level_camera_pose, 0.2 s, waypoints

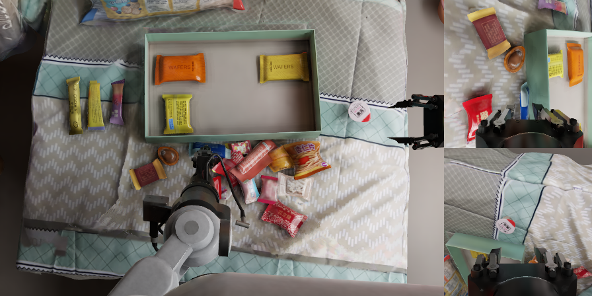R 322 1065 283, -59 79 18, 3 25 -97, 54. L -32 1149 240, 4 79 62, 5 -62 78, 28. Camera 1176, 0 98 21, 100 0 0
R581766321441579518503525403054 L492787310504579562505438578028

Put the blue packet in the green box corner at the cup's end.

R581766321441579518504525403054 L492789312504579561505438579027
